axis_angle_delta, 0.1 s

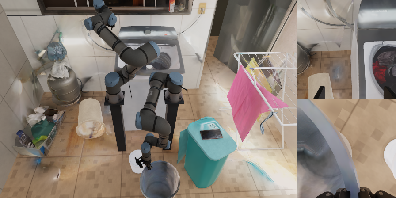R -408 -25 344, -12 -8 -99, 84 52 -14, 7. L 376 302 1262, 48 -1 -88, -3 -100 -1, 88. Camera -1206 22 2107, 68 -3 -73, -3 -100 1

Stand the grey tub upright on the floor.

right position: 0.1 0.0 -0.5; rotation: -0.48 -0.80 -0.36 0.2; gripper: 0.0
